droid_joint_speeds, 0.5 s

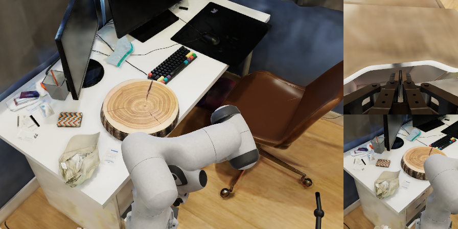R joints -56 87 26 -124 56 171 -41, 265 87 -255, 5 75 -66, -96 22 18, 2. Camera -575 -172 1304, 64 11 -76, 18 -98 0

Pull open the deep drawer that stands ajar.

[0.06, 0.02, -0.03, 0.06, 0.08, -0.05, -0.06, 1.00]
